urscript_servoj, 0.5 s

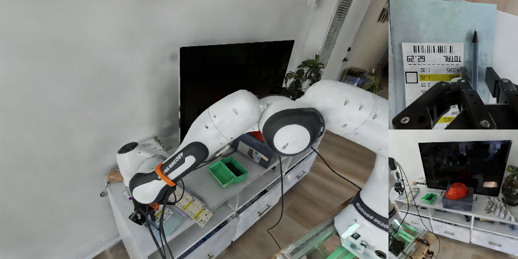R joints 49 71 6 -63 -3 125 27, 564 -405 20, -9 17 -98, 90 44 0, 28. Camera 644 51 731, -42 -74 -53, -89 46 5
servoj([0.8499, 1.2395, 0.1020, -1.0938, -0.0566, 2.1864, 0.4784])
rq_move(172)

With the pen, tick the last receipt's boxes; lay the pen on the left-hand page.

servoj([0.8528, 1.2409, 0.1011, -1.1003, -0.0588, 2.2071, 0.4861])
rq_move(173)
